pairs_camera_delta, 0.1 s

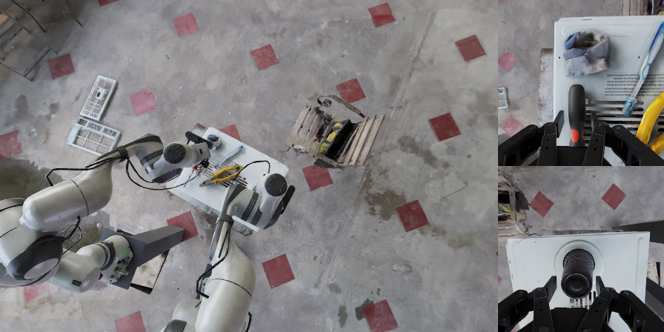R 58 112 1030, -6 17 98, -50 85 -18, 66. L -238 -31 1107, 3 3 100, 89 46 -4, 46. Camera 1432, 0 -16 -99

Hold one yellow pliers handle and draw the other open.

R: position x=-7 y=-11 z=-29 rotation rx=-0.4 ry=-0.9 rz=-4.0 grip=-38 | L: position x=+1 y=-1 z=-28 rotation rx=+0.0 ry=+0.1 rz=+0.5 grip=-1
